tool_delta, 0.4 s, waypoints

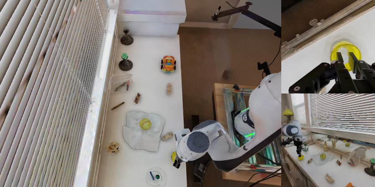R 191 938 122, 0 100 0, -55 0 -84, 18. Camera 989, 0 89 45, 100 0 0

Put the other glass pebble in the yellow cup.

R497502510501499500515
